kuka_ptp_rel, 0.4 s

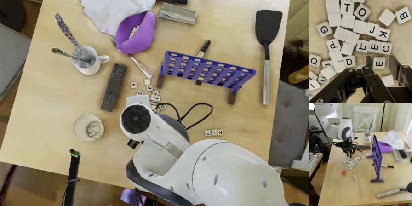R joints -2 31 34 -138 -52 155 2, 355 289 29, 1 -3 -100, -97 23 -1, 32. Camera 297 236 1051, 16 6 -99, 39 -92 1

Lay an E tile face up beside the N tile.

PTP_REL {A1 0.91, A2 0.74, A3 -0.92, A4 0.43, A5 -0.96, A6 0.14, A7 1.08}
GRIP(33.3)
